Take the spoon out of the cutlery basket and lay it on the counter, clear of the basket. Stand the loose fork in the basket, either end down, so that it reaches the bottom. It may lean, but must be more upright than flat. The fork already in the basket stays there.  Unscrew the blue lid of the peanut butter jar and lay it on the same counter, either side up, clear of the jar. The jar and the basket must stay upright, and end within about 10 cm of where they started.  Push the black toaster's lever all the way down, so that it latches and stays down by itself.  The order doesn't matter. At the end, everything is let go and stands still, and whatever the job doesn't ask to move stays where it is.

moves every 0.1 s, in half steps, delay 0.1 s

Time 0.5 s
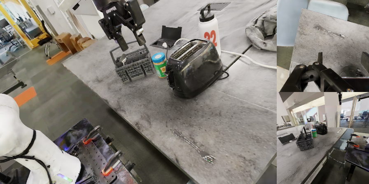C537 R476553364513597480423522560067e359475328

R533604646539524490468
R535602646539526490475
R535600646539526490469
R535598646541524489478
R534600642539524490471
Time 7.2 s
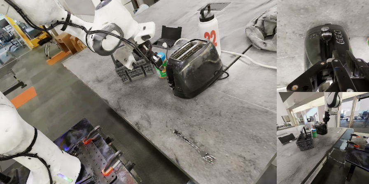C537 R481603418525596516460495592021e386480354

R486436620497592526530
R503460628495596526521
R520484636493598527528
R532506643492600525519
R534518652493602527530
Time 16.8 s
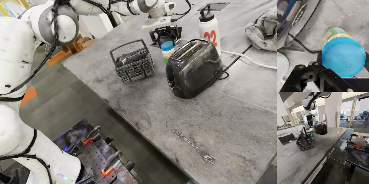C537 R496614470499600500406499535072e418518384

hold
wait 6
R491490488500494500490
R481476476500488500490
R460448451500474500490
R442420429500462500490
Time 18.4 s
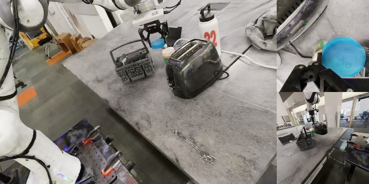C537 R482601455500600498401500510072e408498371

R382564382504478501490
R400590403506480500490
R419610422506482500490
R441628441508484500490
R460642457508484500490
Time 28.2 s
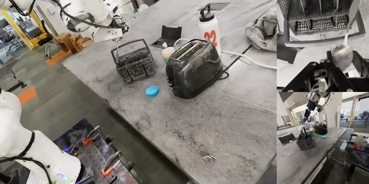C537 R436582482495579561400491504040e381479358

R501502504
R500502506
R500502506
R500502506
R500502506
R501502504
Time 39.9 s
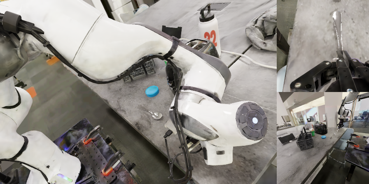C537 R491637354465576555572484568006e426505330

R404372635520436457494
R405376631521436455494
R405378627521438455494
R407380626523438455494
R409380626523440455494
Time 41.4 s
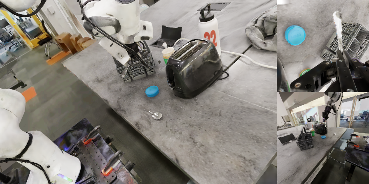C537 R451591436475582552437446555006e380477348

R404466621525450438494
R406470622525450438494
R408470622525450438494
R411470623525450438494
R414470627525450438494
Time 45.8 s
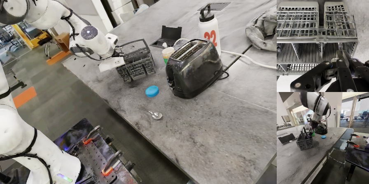C537 R420621484498583556400500495006e392492377

R510512520
R510512520
R509512518
R507512517
R505512511
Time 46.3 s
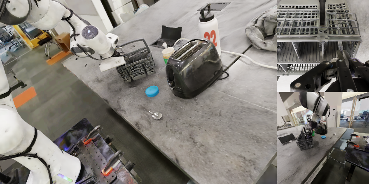C537 R421621485498583556400500496006e393493378

R502508508
hold
hold
R498494499
R497494497
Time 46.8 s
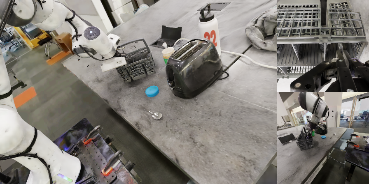C537 R422623487498583556400500496006e394494379

R499496496
R499496496
R499496496
R499496496
R499496496
R499496496
R499496496500500500514
R499496496500500500511
R499498496500500500511
R498498494
R498488484
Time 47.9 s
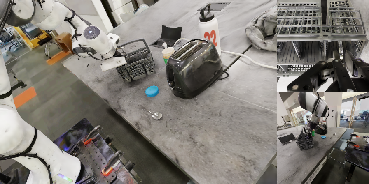C537 R422622487498582557400500496017e394493378

R498474476
R498454461
R500438452
R496430445501498504520
R495428441499498504520
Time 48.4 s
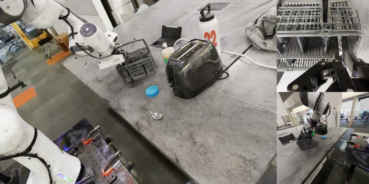C537 R423615483500582557400501497019e389489374

R494432439499498504539
R493434442499498504529
R491438442499496504540
R491438444499496502532
R493448452499496502532
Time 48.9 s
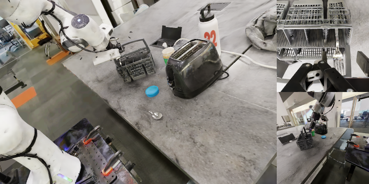C537 R423604475500582557400501498061e381482364

R491458459499498502523
R492476471499498504514
R493490481
R493498489497496505500
R497502495497496505500
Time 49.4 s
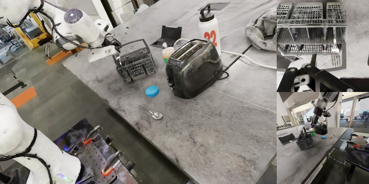C537 R423597470500582557400501498089e374478357

R497502497
hold
hold
hold
R499496502
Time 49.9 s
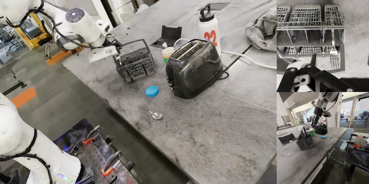C537 R422598469497583556400499496089e374478357

R499498504
hold
hold
hold
hold
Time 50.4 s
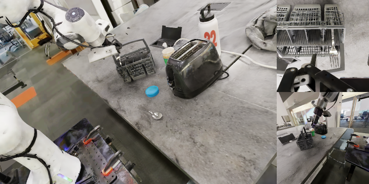C537 R422597469497583556400499496089e374478357

hold
hold
hold
hold
hold
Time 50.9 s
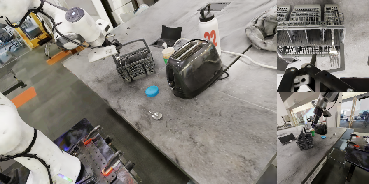C537 R422597469497583556400499496089e374478357

hold
hold
hold
hold
hold
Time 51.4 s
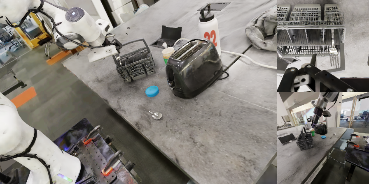C537 R422597469497583556400499496089e374478357

done
